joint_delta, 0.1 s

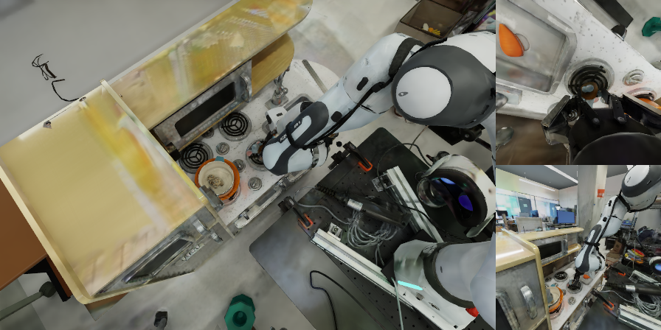R joints -17 61 19 -118 14 191 -55, 563 51 41, 23 20 -95, -54 84 5, 52. Camera 306 333 973, 25 -20 -95, -63 -78 0

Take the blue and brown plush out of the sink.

R497502502502502497502517
